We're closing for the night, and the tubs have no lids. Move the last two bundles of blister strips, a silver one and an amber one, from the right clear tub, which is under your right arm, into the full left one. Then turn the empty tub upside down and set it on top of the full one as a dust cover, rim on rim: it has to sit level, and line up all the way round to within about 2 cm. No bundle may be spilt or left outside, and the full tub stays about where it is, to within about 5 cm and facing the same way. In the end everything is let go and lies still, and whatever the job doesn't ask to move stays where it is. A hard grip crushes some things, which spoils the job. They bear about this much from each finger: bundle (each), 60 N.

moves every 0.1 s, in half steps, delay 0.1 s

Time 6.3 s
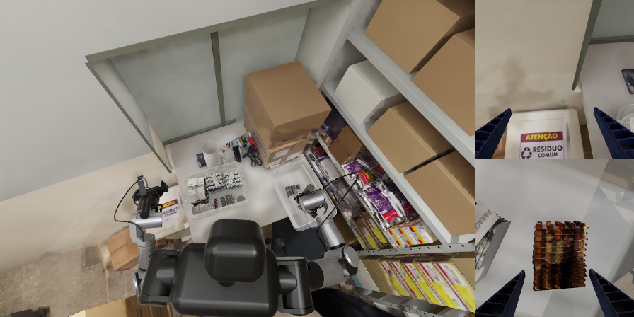C564 R601816316516598514566500425081e605737247 L390769342475555579595501530103e408761232

R502512502
R500510502
R500506502500500500462
R500502500500500500462
R500500500500500500475
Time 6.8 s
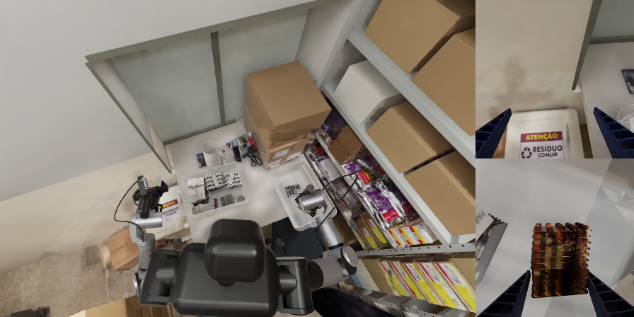C564 R601818317516598514566500425063e604738247 L390769342475555579595501530103e408761232

R500500500500500500485
R500500500500500500485
R500500500500500500485
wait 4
R492456503
R485410505
R482386515
R480390513
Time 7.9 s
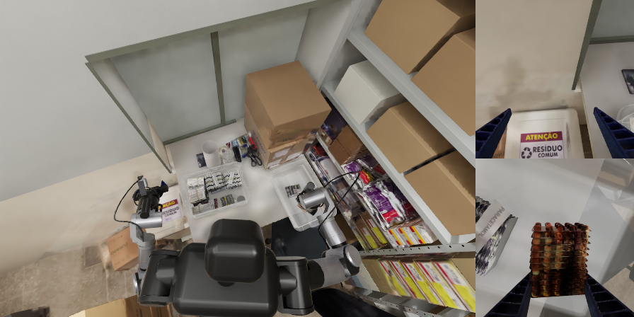C564 R599807316516598513566499425058e606734249 L390769342475555579595501530103e408761232

R470400515502494500490
R460410519502488500490e516450534
R445430521502482500490e509452541
R437444524502478498490
R429466522500476500490
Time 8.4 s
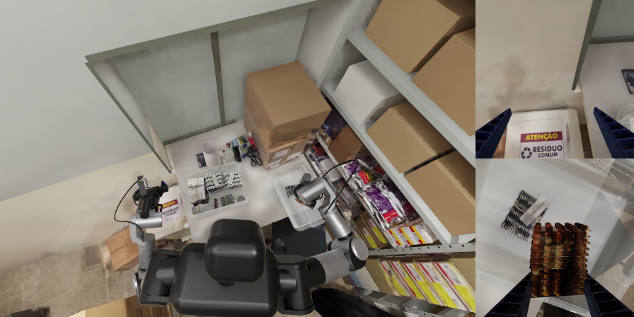C564 R588785320514598515572500431058e609724256 L390769342475555579595501530103e408761232

R427480524500476500490
R432490519500476500490e489476542
R433490521502476500490e491470542
R436492520500476498490
R428494520500474500490
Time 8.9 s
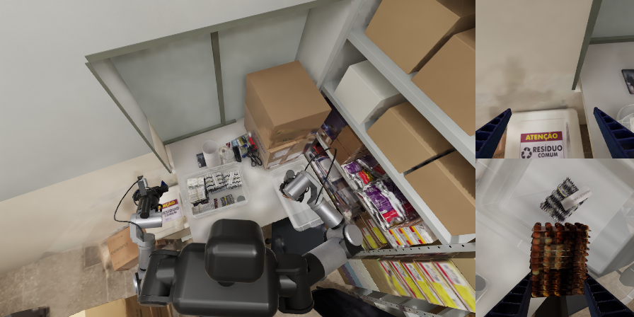C564 R571781326511598518585500448058e605721268 L390769342475555579595501530103e408761232

R460496513500486500490e488482528
R460496513500486500490e488474528
R448494519500480498490
R427494522500474500490
R458496513500486500490
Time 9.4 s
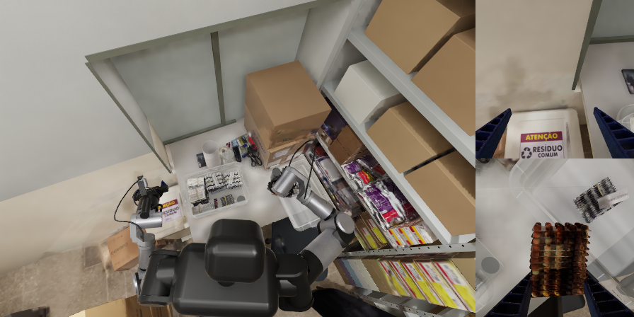C564 R556780330507598519593500464058e598719277 L390769342475555579595501530103e408761232

R460496513500486500490e484472527
R444498517500482500490e474468537
R435494525502478498490
R460498513500486500490
R460500513500488500490
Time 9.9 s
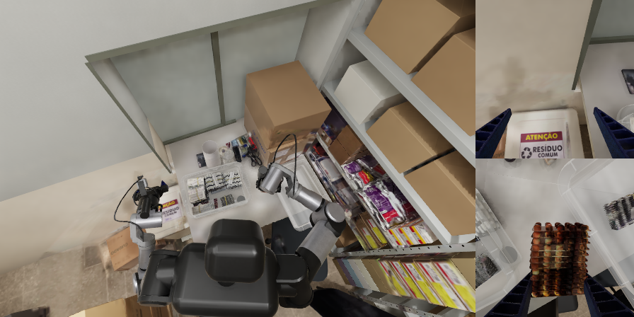C564 R542779334504598520598500479058e591715286 L390769342475555579595501530103e408761232

R444504517500484500490e463482532
R427502522500480500490e452478538
R462500514502488498490
R460504513500490500490
R444508517500486500490
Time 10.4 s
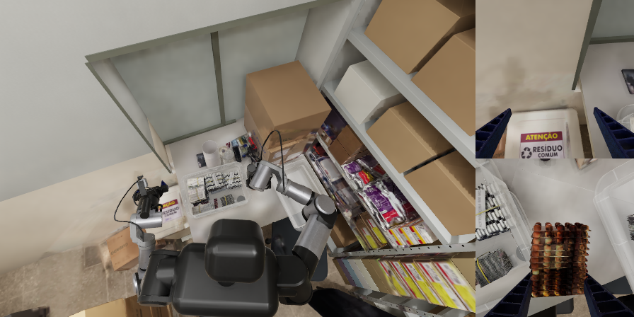C564 R530780338502598521600500491058e582713293 L390769342475555579595501530103e408761232

R427508522500484500490
R460504515500492500490e467484520
R462506514500492500490e466484518
R451510520502490498490
R434512519500488500490
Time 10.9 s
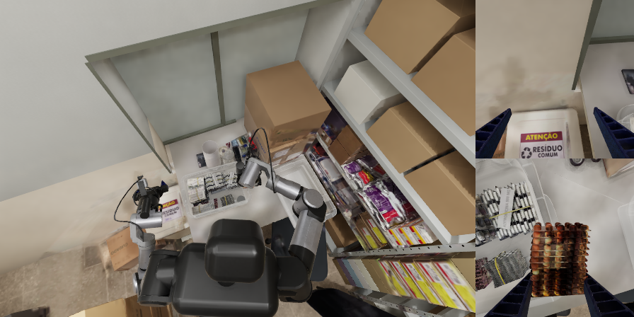C564 R517782342499598521600500502058e572712298 L390769342475555579595501530103e408761232

R460508513500492500490
R469506511500494500490
R467508511
R465506512502496500490
R475506510502496500490
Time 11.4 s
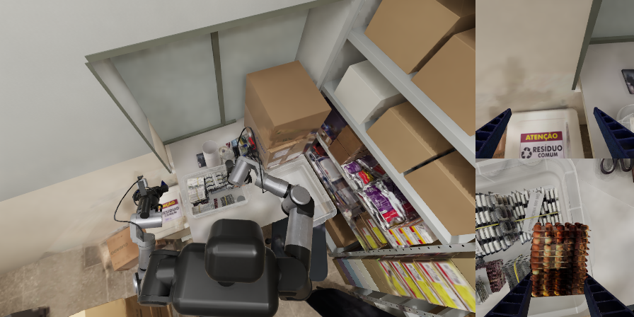C564 R506784345498598521600500509058e561713300 L390769342475555579595501530103e408761232

R479504507500496500490
R485504507
R487502504500498500490
R488502504
R487502504500496500490
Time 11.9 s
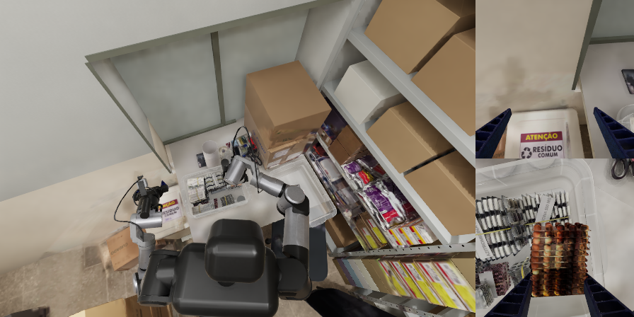C564 R501785346497598521599500511057e556713301 L390769342475555579595501530103e408761232

R488502504
R488502504
R492502503
hold
hold
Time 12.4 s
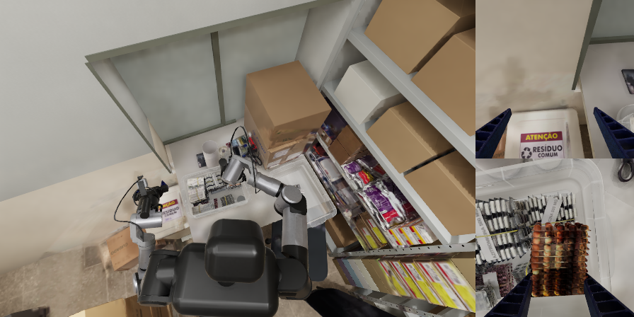C564 R499786347497598520599500512057e553714301 L390769342475555579595501530103e408761232

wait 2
R498530500
R498554498502498500490
R503552491
R501540494
R500536498
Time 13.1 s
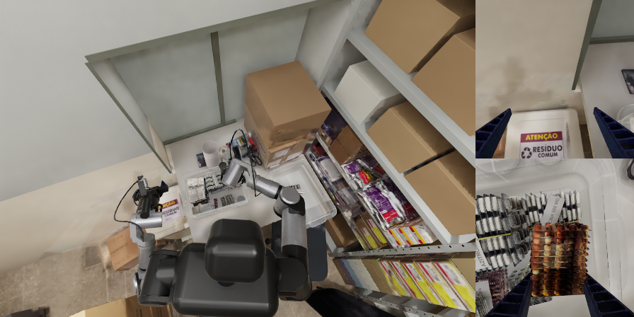C564 R498794347497598522599500513057e553717300 L390769342475555579595501530103e408761232

R501538496
R502530498
R501520496
R502516498
R502516498
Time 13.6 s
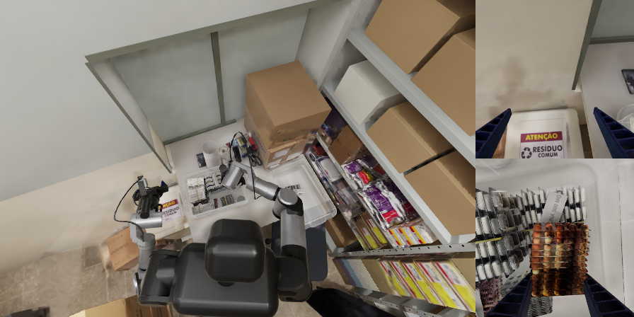C564 R498800347497598522599500513057e552720299 L390769342475555579595501530103e408761232

R501518496
R501516496
R500516498
R502516498
R502512498
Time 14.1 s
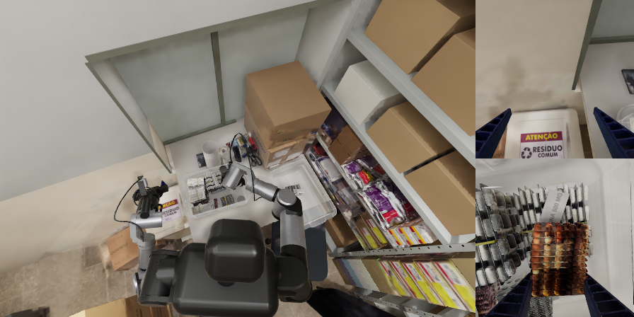C564 R498803347497598522599500514057e551722299 L390769342475555579595501530103e408761232

R502508498500498500514
R500504498500498500514
R501502496498500500511
R501502496
hold
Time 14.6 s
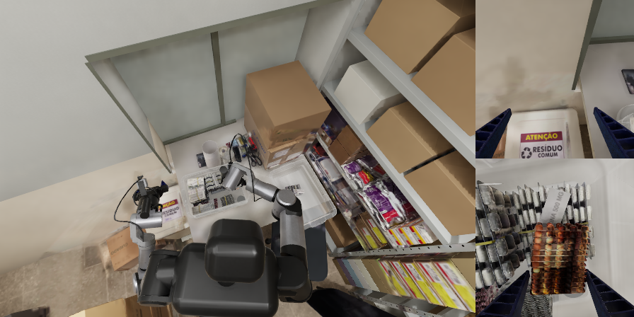C564 R498804347497598522599500514070e551722299 L390769342475555579595501530103e408761232

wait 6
R500470502
R500442502
R501410506504500499500
R504398501504502499500
R527420504508512501506
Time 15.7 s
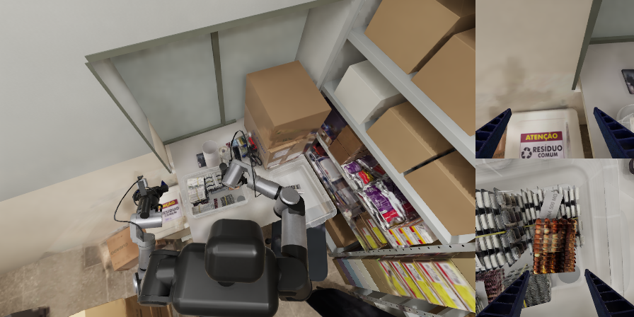C564 R500792346498598521599499512070e554717300 L390769342475555579595501530103e408761232

R551450502510522500506
R544478499508516499500
R544484497508518499506
R558482497510526500506
R550484498508520499500
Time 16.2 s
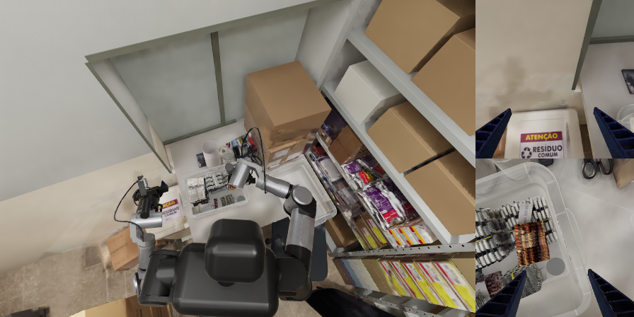C564 R511782346503596528600499494079e564713300 L390769342475555579595501530103e408761232

R548488496506520499500
R560488496508530499500
R546492499506522499500
R540494498504520499506
R556494497504530499506
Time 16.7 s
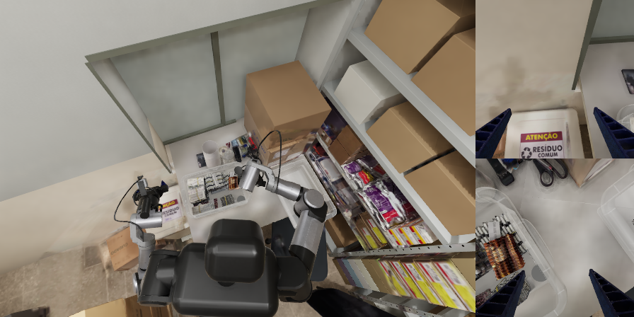C564 R524780345510594531596499472082e574711297 L390769342475555579595501530103e408761232

R568498497504536499500e536482486
R562502496502536500500e533480489
R562502496500536498500
R560502496500536500500
R564506498500538500500
